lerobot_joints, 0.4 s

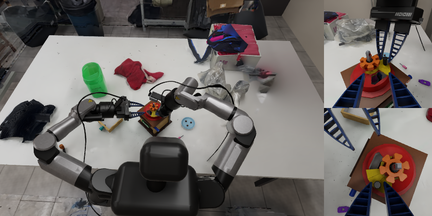R joints -118 -59 80 -92 59 -65 77, 413 19 180, 15 48 -86, 95 -30 0, 20. L joints -85 93 -85 -101 6 -46 12, 417 110 199, 22 -95 -24, -98 -21 -4, 42. Camera -130 -32 1051, 55 3 -83, 5 -100 0
{"right_j1.pos": -117.6, "right_j2.pos": -58.9, "right_j3.pos": 80.2, "right_j4.pos": -91.5, "right_j5.pos": 58.8, "right_j6.pos": -65.5, "right_j7.pos": 77.2, "right_grip.pos": 20, "left_j1.pos": -85.3, "left_j2.pos": 93.0, "left_j3.pos": -84.8, "left_j4.pos": -101.1, "left_j5.pos": 6.2, "left_j6.pos": -46.2, "left_j7.pos": 12.0, "left_grip.pos": 41}

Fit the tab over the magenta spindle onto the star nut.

{"right_j1.pos": -115.9, "right_j2.pos": -60.5, "right_j3.pos": 75.3, "right_j4.pos": -91.3, "right_j5.pos": 59.4, "right_j6.pos": -69.3, "right_j7.pos": 77.6, "right_grip.pos": 20, "left_j1.pos": -96.6, "left_j2.pos": 94.7, "left_j3.pos": -85.6, "left_j4.pos": -105.9, "left_j5.pos": -11.4, "left_j6.pos": -44.0, "left_j7.pos": 4.0, "left_grip.pos": 39}
